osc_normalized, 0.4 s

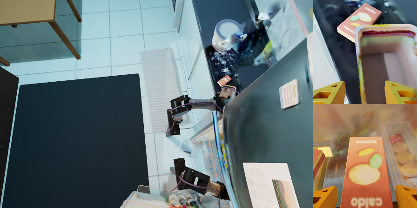R 365 -325 12, 87 -5 -48, -7 -100 -1, 59. L 351 305 90, 43 66 -62, 88 -45 13, 38. Camera -166 -89 1248, 4 31 -95, 99 -11 0

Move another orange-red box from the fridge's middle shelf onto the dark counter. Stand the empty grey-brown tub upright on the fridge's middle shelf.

[0.000, 0.000, 0.000, 0.000, 0.000, 0.000, -0.11, -0.001, 0.000, -0.008, 0.000, 0.000, 0.000, 0.36]
